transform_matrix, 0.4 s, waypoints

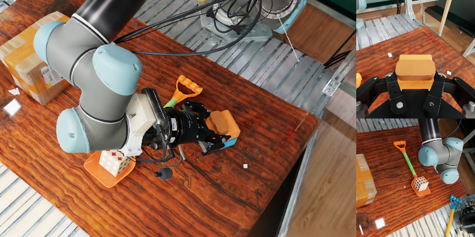R 420 225 73, -72 40 -56, 49 87 0, 62. Camera 774 341 745, -40 -28 -87, -62 78 4
matrix: -0.491 0.486 -0.724 0.420 0.272 0.874 0.402 0.225 0.828 0.000 -0.561 0.073; gripper: 0.062

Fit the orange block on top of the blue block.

matrix: -0.490 0.485 -0.725 0.419 0.271 0.875 0.402 0.225 0.829 0.000 -0.560 0.066; gripper: 0.022
